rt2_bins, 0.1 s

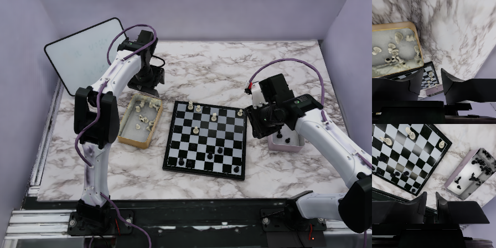R 252 -201 138, 38 18 -91, 44 -90 0, 28. L 458 134 93, 24 -4 -97, 91 -33 24, 51. Camera -169 45 953, 48 -1 -88, -2 -100 1

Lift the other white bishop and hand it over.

0 128 128 128 128 128 128 178 128 128 127 128 128 128 104
